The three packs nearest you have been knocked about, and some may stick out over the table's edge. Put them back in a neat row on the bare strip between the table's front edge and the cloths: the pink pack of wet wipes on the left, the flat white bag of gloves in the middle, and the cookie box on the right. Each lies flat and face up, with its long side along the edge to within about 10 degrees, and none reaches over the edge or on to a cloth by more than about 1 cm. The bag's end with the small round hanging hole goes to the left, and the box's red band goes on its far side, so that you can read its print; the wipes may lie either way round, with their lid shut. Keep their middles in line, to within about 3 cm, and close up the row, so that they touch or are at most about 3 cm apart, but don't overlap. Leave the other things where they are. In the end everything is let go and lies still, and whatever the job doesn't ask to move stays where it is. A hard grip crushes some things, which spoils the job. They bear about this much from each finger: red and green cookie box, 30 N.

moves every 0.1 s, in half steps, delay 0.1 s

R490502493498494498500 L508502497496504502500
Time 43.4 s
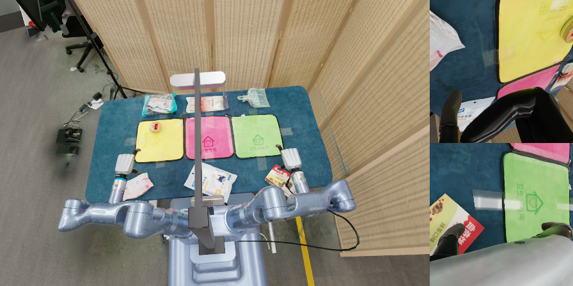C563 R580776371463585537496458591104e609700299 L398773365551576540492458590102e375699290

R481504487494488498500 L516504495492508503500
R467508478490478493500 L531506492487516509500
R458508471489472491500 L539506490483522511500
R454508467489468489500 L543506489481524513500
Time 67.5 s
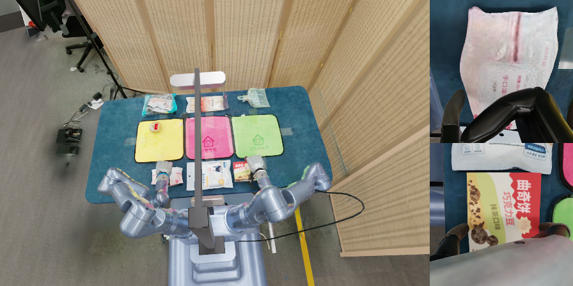C563 R543796362474597498491500600096e598712321 L431800356517598488491514599098e396714324

R500480498 L501458508500502500500
R516472507502498500500 L485454509506504500500
R531470510500494500500 L467454510510508503500
R553474515500488498500 L447466509510510501500
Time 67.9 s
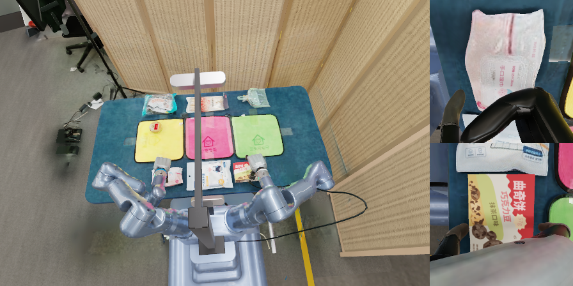C563 R543792362474596498491500600096e599709321 L430793357517598487492515599098e394706325

R569482519500486498500 L435480508508514501500
R571488517500488494500 L435486506506512502500
R567490514500488494500 L441486506506512502500
R557492512500488496500 L449488507506512500500
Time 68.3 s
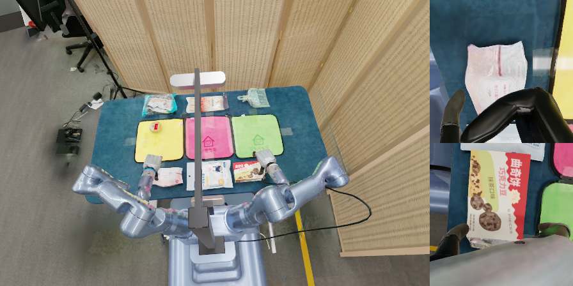C563 R554787366472596496482499598096e604692319 L418787359516598493502507600098e384694318

R555494510500490494500 L454490505506508502500
R542496507498492496500 L464492502504508502500
R534498506498494496500 L472492502504506500500
R528498504 L476494502
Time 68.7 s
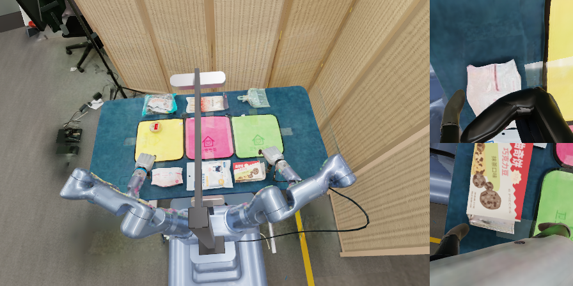C563 R563786369474596494475500597096e605684317 L410785361515599496508503600098e381687312

R522498503500496498500 L482496501502504500500
R520498503 L484496501
R520500501498496498500 L484496501502504502500
R518500501 L486496503
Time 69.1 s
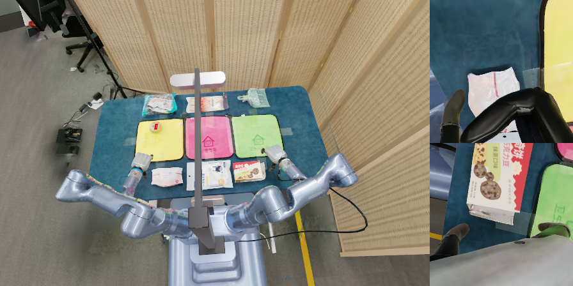C563 R567785370474596493473500596096e605681316 L406785361515599497511501599098e379684310

R518500503 L486496501500502500500
R512500501500498498500 L488496501
R506500498 L494498500
R504500498
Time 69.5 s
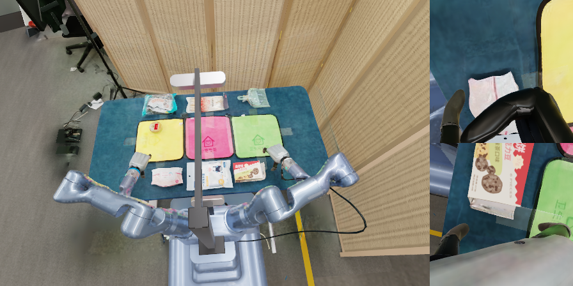C563 R569785370475597493471500596096e604680316 L403784361515599498512501599098e379683309

R502502498
R502502498
R502502498
hold
